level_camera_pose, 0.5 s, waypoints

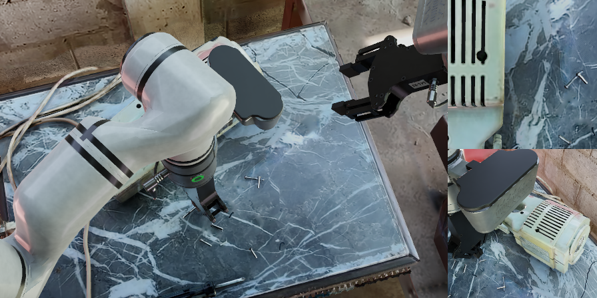R 143 638 333, -59 79 15, 24 -1 97, 45. L -30 773 239, 3 100 1, 63 -1 -78, 3. Camera 790, 0 93 38, 100 0 0
R536659333441579515524499597045 L492693310503600501563499422003

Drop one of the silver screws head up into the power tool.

R536659333441579516524499597046 L490674324542584535564499423000
